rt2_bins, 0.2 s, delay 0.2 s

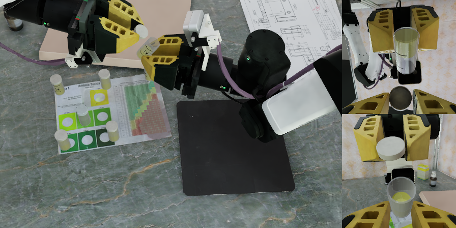R 356 32 174, 23 97 9, 97 -23 -3, 19. L 355 54 230, -21 -96 -15, 98 -22 3, 21. Camera -112 2 711, 55 -1 -83, 0 -100 1

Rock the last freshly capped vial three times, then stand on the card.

0 128 128 128 128 128 128 255 128 128 127 128 129 128 255
